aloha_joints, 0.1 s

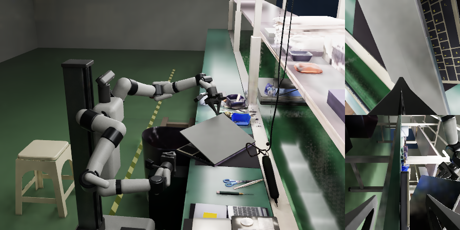R joints 14 55 10 -124 -38 -68 -3, 389 -107 4, 17 99 0, 0 0 100, 59. L joints -52 46 -17 -88 -5 -41 -84, 594 157 161, 29 -49 -82, -41 71 -57, 0. Torso joints 400. Base. Camera 596 -1740 832, -12 93 -34, 99 13 0
[-0.911, 0.799, -0.297, -1.544, -0.096, -0.723, -1.472, 0.00, 0.248, 0.968, 0.167, -2.162, -0.658, -1.187, -0.044, 0.66, 0.400, 0.000, 0.000, 0.000]

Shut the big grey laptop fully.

[-0.911, 0.799, -0.297, -1.544, -0.096, -0.723, -1.472, 0.00, 0.248, 0.968, 0.166, -2.162, -0.658, -1.187, -0.043, 0.67, 0.400, 0.010, 0.000, 0.000]
